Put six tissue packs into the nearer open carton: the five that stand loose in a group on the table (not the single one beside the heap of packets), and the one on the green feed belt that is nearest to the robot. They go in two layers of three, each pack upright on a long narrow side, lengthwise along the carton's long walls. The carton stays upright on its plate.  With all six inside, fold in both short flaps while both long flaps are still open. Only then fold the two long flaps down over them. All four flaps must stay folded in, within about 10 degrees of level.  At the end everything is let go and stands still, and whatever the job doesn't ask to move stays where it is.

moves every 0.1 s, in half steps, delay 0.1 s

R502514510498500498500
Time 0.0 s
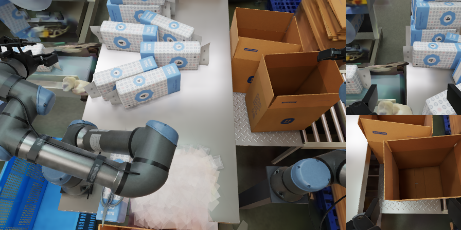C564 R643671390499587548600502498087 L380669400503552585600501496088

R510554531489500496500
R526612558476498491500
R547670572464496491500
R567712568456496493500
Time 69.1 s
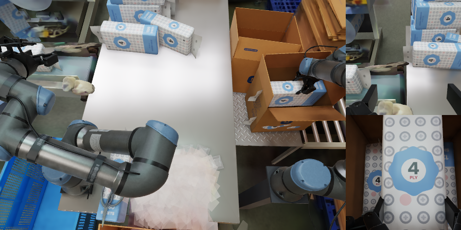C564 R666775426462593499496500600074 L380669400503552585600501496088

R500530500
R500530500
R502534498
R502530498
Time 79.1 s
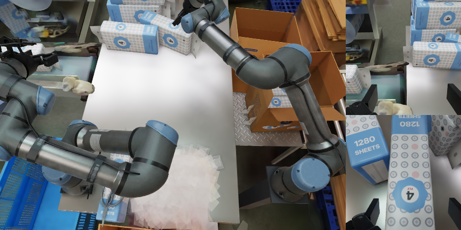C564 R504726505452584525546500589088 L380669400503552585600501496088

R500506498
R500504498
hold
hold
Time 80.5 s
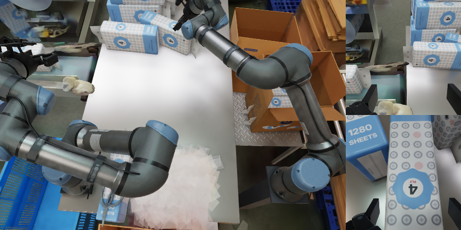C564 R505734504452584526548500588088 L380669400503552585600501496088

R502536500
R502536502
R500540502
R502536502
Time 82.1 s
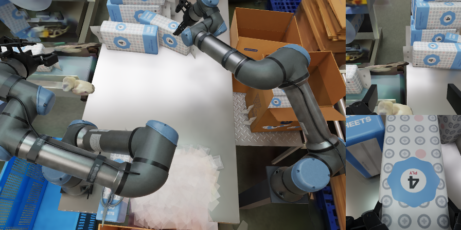C564 R505744504452584526548500588074 L380669400503552585600501496088

R504508499
R504508499
R516508497
R527506494
R537506493
R530506496
R530506496
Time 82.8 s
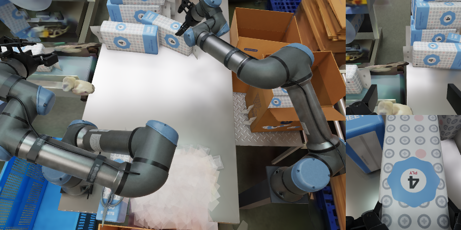C564 R508744503452584526548500588074 L380669400503552585600501496088

R532506496
R537506493
R529506494
R518506496
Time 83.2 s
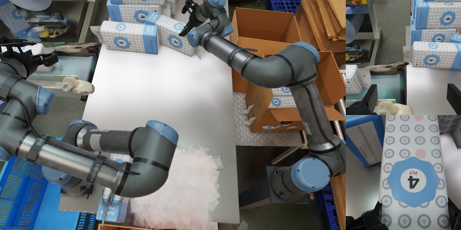C564 R513744502452584526548500588074 L380669400503552585600501496088

R508506500
R504506501498500500514
R504506501498500500514
R504506501500500500514
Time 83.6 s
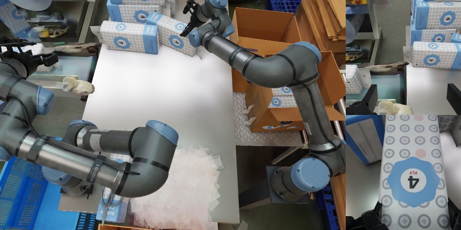C564 R514744501452584526547500588076 L380669400503552585600501496088

R504506501500500498509
R502502502
hold
hold
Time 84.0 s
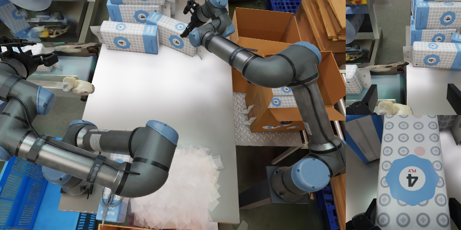C564 R515744502452584526548500588088 L380669400503552585600501496088

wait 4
R491500506
R480500510
R470500514
R470500514
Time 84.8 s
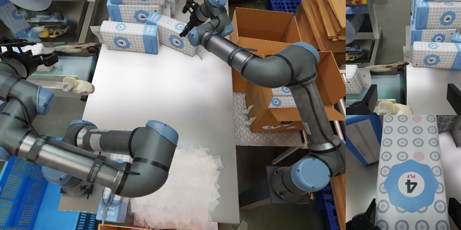C564 R513744503452584526547500588088 L380669400503552585600501496088

R473498516
R472498514
R470498514
R470500514
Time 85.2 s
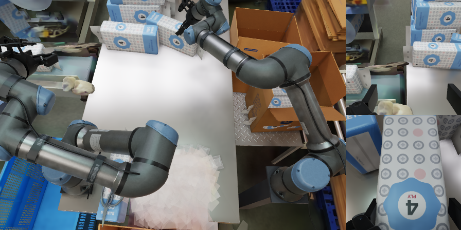C564 R508744506452584526547500588088 L380669400503552585600501496088

R472500514
R474500511
R476498511
R478500511
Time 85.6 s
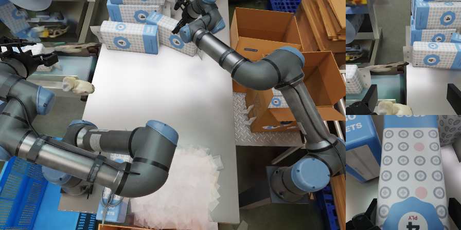C564 R503744508452584526547500588088 L380669400503552585600501496088

R482500510
R485500507
R493500504
hold
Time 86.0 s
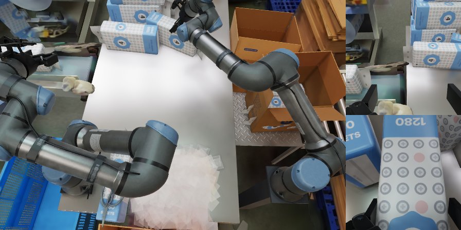C564 R500744510452584526547500588088 L380669400503552585600501496088

R500500498500500500460
R500500498500500500460
R500500500500500500460
R500498500500500500460
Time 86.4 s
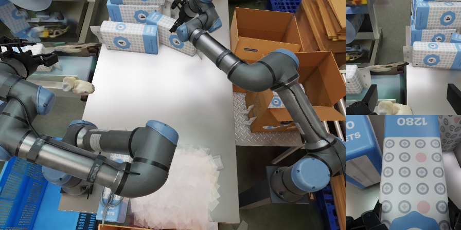C564 R500744510452584526547500588074 L380669400503552585600501496088

R500500500500500500460
R500500500500500500460
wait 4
R500488500
R500476500
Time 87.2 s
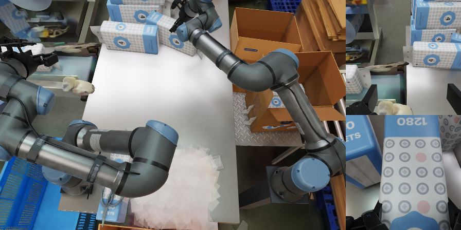C564 R500744510452584525547500588074 L380669400503552585600501496088

R498470500
R498462500
R498458502
R498460500
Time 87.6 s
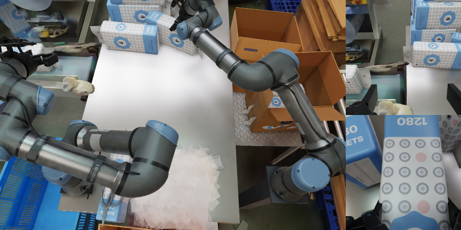C564 R500741510453585525547501588074 L380669400503552585600501496088

R498472502
R498486500
R498490502
R498490502
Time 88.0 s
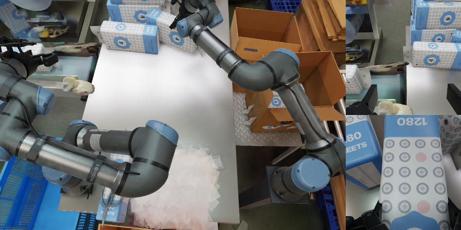C564 R500737510453584525547501588074 L380669400503552585600501496088

R498492500
R498494500
R498494500
R498492500
